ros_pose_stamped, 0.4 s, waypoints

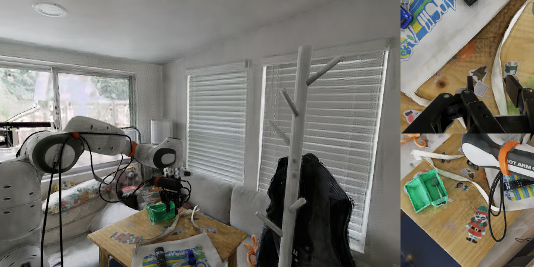R 548 30 130, -4 -2 -100, -33 95 0, 44. Camera -36 -735 621, 70 71 -13, 71 -70 2
pose: {position: {x: 0.5477, y: 0.0299, z: 0.1295}, orientation: {x: 0.165, y: -0.986, z: 0.005, w: 0.020}}
gripper: {position: 0.0436}

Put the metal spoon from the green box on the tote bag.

pose: {position: {x: 0.5949, y: 0.1806, z: 0.1429}, orientation: {x: -0.088, y: -0.995, z: -0.004, w: 0.050}}
gripper: {position: 0.0442}
